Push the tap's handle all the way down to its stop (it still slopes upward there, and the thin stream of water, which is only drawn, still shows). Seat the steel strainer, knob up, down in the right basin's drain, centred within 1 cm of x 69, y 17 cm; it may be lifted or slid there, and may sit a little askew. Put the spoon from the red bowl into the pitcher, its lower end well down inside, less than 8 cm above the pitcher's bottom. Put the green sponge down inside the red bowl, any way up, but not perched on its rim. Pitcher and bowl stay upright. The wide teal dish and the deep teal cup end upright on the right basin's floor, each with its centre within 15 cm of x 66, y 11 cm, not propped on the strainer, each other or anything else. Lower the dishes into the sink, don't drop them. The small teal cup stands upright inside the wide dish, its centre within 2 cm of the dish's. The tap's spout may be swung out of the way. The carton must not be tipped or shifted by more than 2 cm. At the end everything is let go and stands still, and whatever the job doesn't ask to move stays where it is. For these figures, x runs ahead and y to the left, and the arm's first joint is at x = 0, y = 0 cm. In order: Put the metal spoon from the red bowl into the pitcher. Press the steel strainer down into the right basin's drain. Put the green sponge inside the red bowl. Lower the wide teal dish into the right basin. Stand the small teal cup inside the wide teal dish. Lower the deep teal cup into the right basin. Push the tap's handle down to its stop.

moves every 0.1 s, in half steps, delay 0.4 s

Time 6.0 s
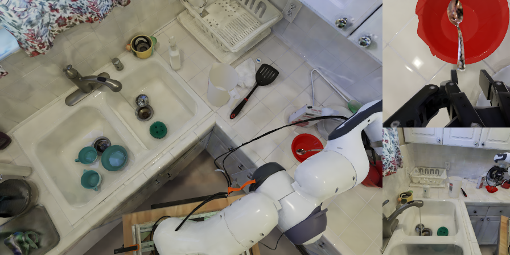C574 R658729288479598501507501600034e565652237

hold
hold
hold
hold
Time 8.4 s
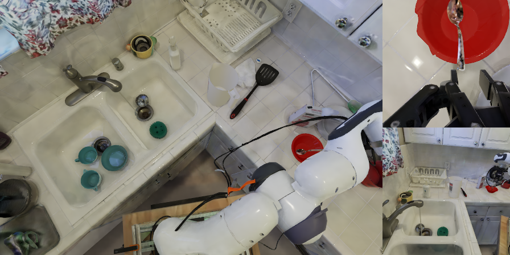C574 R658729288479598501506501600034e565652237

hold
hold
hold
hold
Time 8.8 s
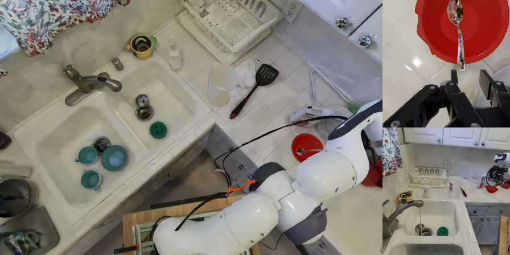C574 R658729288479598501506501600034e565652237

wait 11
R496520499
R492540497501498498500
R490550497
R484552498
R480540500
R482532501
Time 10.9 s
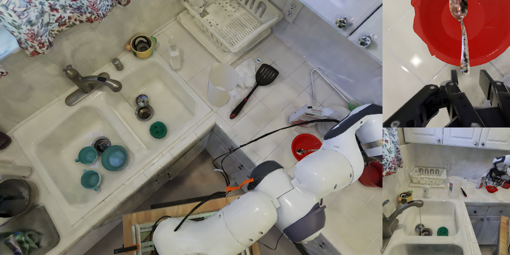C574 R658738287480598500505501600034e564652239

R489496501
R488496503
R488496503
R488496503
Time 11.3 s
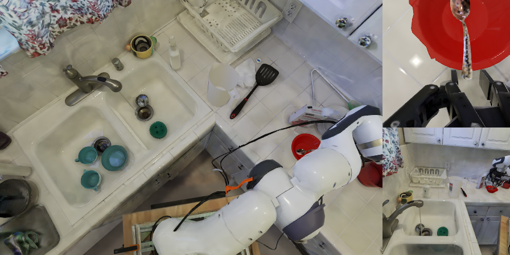C574 R658741287480598500505501600034e564652239

R490498503
R493498502
hold
hold
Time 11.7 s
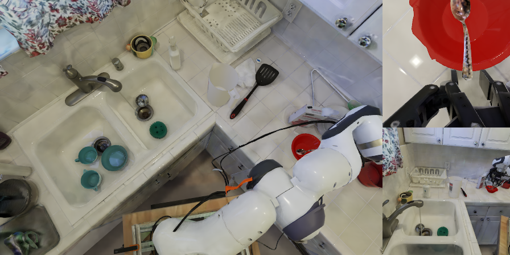C574 R657740287480598500505501600034e563651239

hold
hold
hold
hold
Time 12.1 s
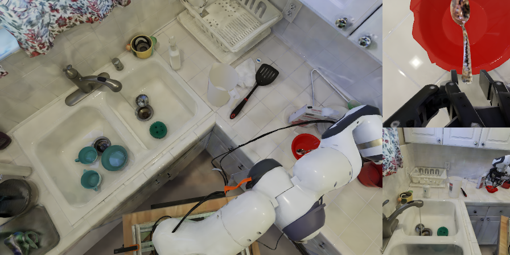C574 R656740287480598500505501600034e563649240

hold
hold
hold
R503500500500498500466
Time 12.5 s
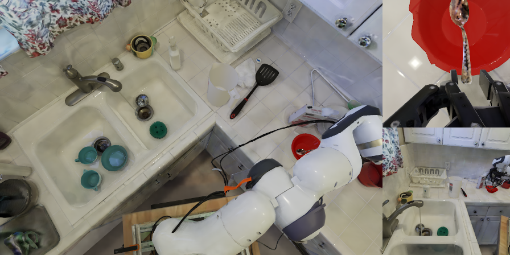C574 R656740287479598501505500600034e562649240

R503500500500498500466
R503500500500498500470
R503500500500500500480
R503500500499500502490
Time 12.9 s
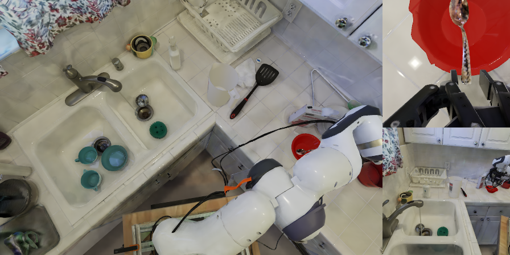C574 R656740287479598501505500600032e562649240

R503500500499500502493
R502500501499500502493
R501502498499500502493
R498504499
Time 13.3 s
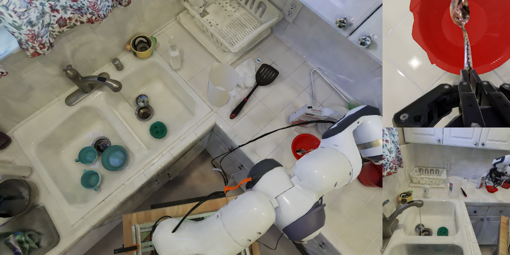C574 R656740287479598501505500600008e562649240

R498504499
hold
hold
hold
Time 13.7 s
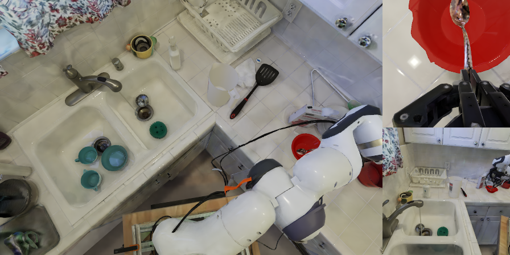C574 R657740287480598501505500600008e563649240

hold
hold
hold
hold
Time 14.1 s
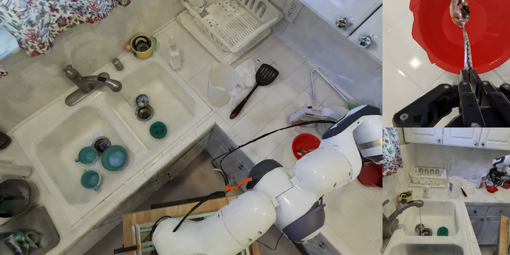C574 R656740287479598501504500600008e563651239

hold
hold
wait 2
R490476500
R483454499
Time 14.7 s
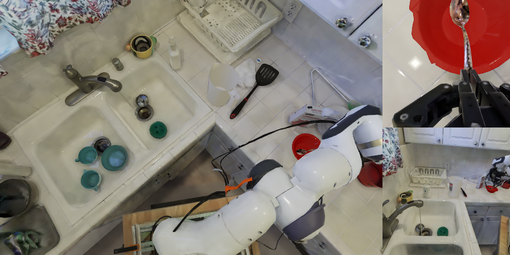C574 R657740287479598501505500600008e563651239

R469430501
R454414497
R420422488500494497493
R390438478499488494493
R357454472502480491493
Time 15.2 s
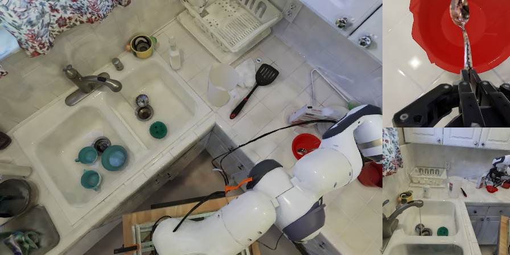C574 R657738288479598501505500600008e562649240

R329466468503472490493
R313458485504468488493
R302450500504466488493
R315436525506464487493
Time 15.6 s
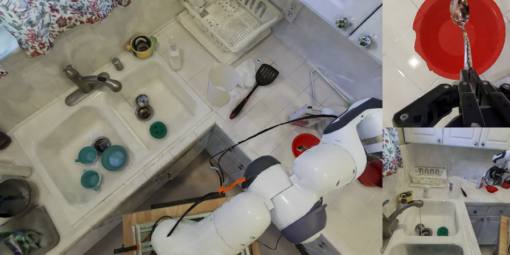C574 R650728290481598502503499600008e555637240

R335418548507462485493
R358408564508466483493
R378404574508468483493
R389406580508470483493
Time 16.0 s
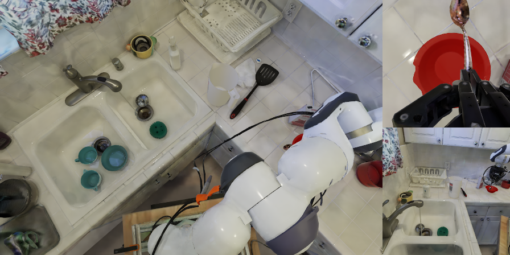C574 R630720293487599500490498600008e539618239

R398408585508470483493
R402410586505470484493
R404408587505470484493
R401408587505472484493
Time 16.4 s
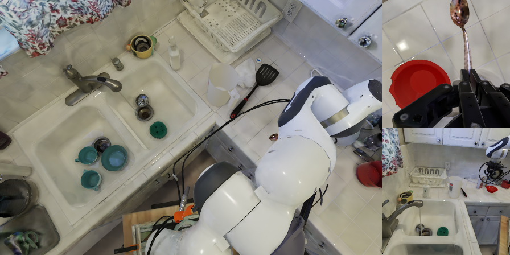C574 R611706306493600502474496596008e525606233

R398408588502472484493
R387416582502470484493
R381422580501468483493
R372434572501468483493
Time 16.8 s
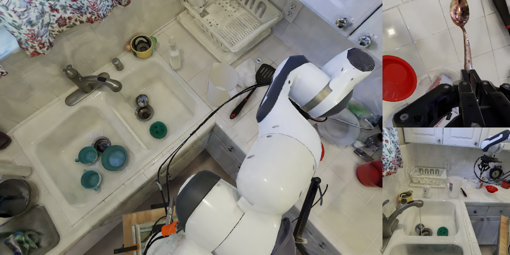C574 R596691323500600506460494592008e518602230

R366440567501468483493
R368454554501468483493
R376462545500470484493
R399474528500476487493
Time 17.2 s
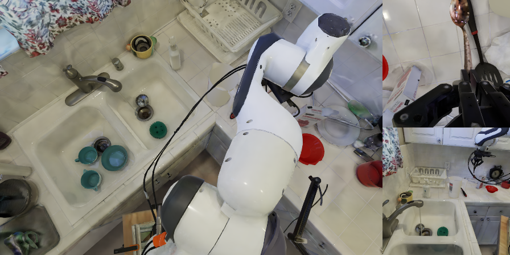C574 R580678338507599510447495585008e513601229

R421482519501480488493
R453490504500486490493
R478494496501492493493
R492498491499494494493
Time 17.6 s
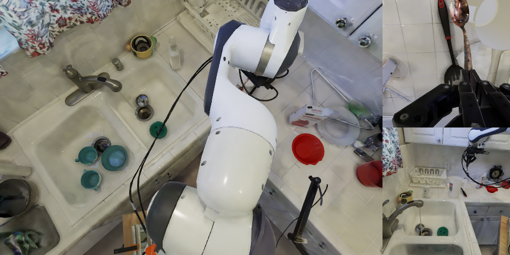C574 R560671350512598513436497576008e508600229

R496498489499494494493
R496498489499494494493
R496498489499494494493
R492500491
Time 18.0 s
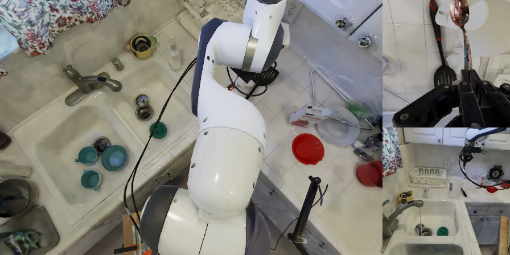C574 R553669352513598514432499573008e506599229

R489502491
R491504493
R495504496
hold
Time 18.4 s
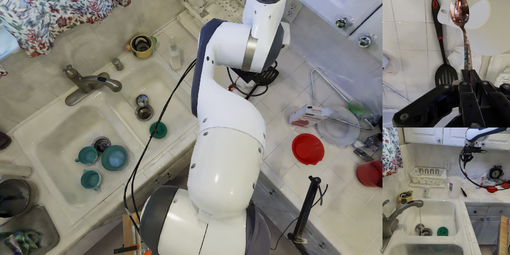C574 R553669352515598514431500573008e506599228

R503502502
R503500505
R503500505
R503500502
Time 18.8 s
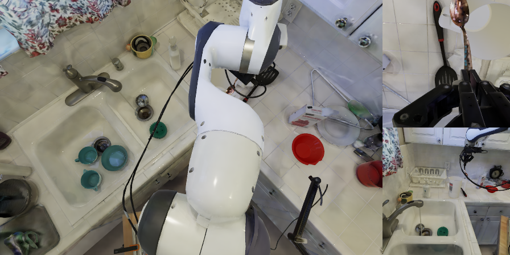C574 R552669351515598513430501572008e506598227

hold
hold
hold
hold
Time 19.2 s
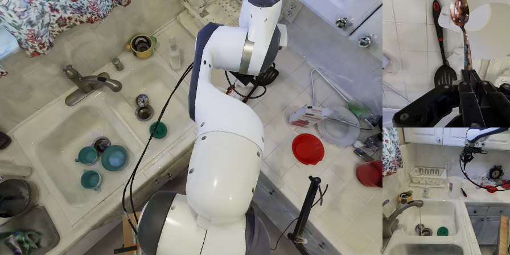C574 R552669351515598514430501572008e506598227

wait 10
R490500523508504493493
R481502544513506487493
R464510568523512474493
R448518586529518467493
R447546578525516471493
R451568563520512480493
R472592536513510490493
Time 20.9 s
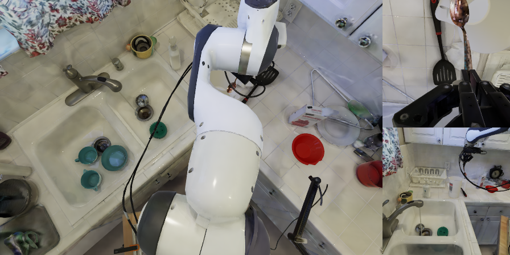C574 R552668354520596519431500572008e505598227

R489604517507508495493
R498610503504506498493
R498612499
R500610497
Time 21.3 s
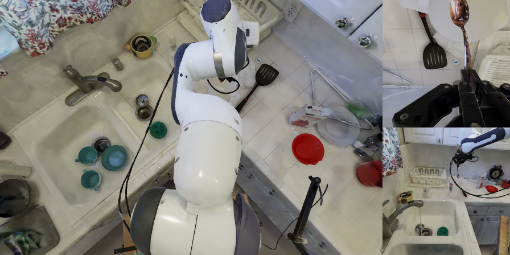C574 R544675366534590528435501576008e503600230

R498608496
R500590497
R500574497
R500558500
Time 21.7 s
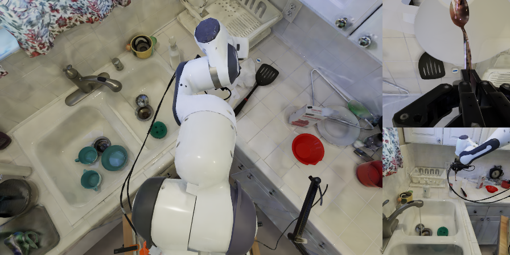C574 R543692367536589529435501576008e502602235

R500550500
R502546501
R502548501
R502534501
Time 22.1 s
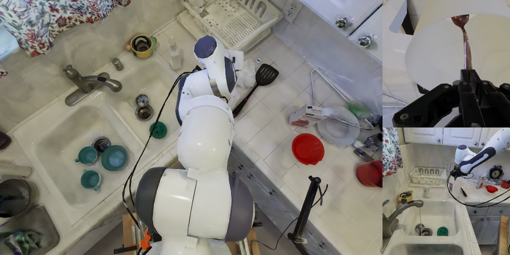C574 R543707367536589529435501576008e503605240

R502520501
R500506500
hold
hold
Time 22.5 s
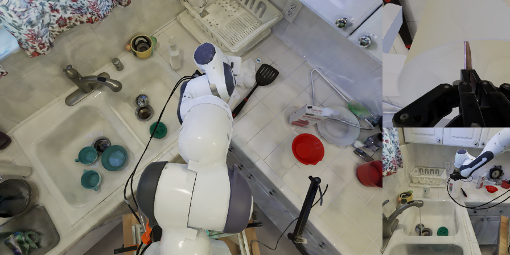C574 R543714367536589529436501576008e503607242

hold
hold
hold
hold
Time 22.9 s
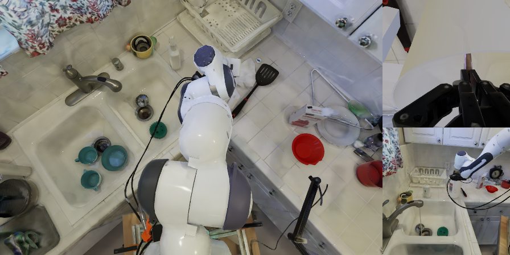C574 R543716367536588529436500577008e503608244

R498500499500500500514
R498500499500500500509
R498498499500500500508
hold
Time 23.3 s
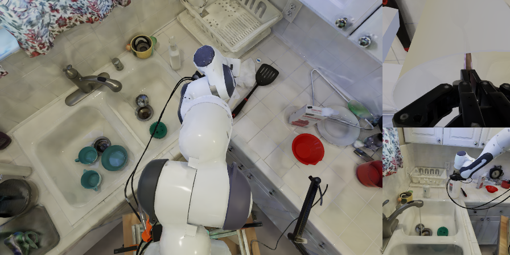C574 R544715367537588530437500578008e503608244

hold
hold
hold
hold
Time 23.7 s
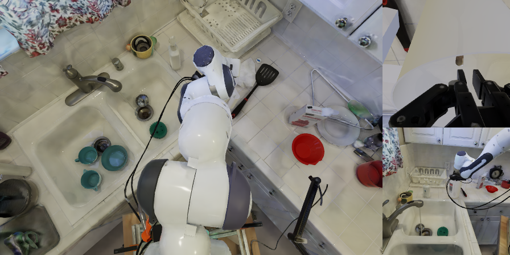C574 R543715367537588530437500578017e502608244

hold
hold
hold
hold
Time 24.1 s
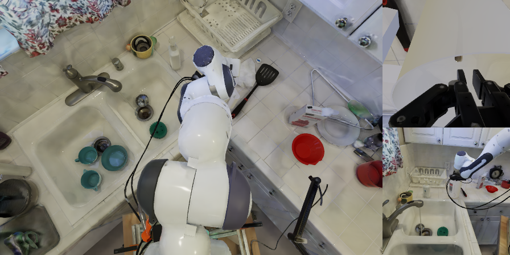C574 R543715367537588530437500578017e502608244

hold
hold
hold
R500476500
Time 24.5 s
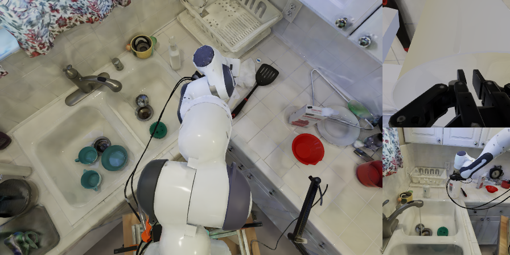C574 R543715367537588530437500578017e502607243

R500450500
R501418498
R501398496
R485398496494494501500
R467406497492488501500
R432436500490468503506
R405462501489452501506
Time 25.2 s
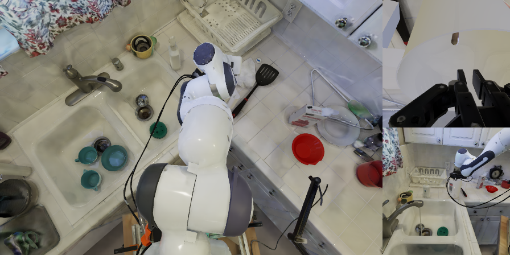C574 R544708367537587532437498578017e502605240

R376484502489436501510
R358496500488426503506
R349498501490420503511
R348496503492418504506
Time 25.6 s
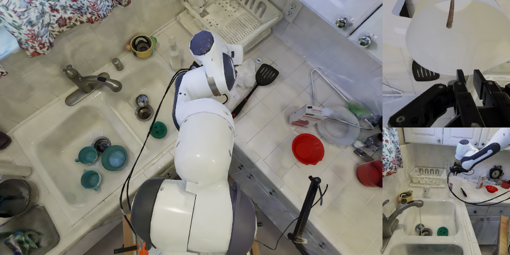C574 R539694368535587535430500572021e502601234

R351494502493416502510
R352492503494416501506
R355490506494416501512
R354490508496416502507
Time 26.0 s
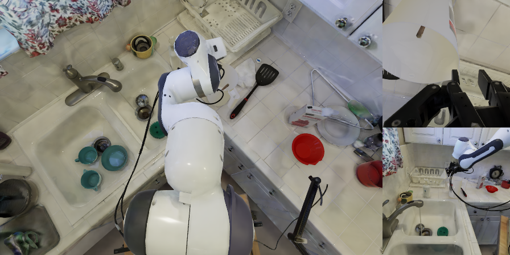C574 R517693369522589540409503542033e500600230

R359496511496416502512
R364500515496416502506
R371516518493416502511
R379532522492416504506
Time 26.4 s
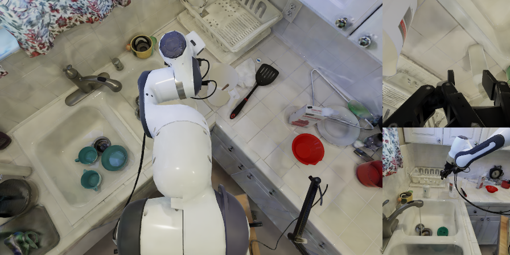C574 R493692368504591542400504501045e498599229

R379566527492430504510
R380592530493442505506
R390624530493454505511
R398644532495462506506
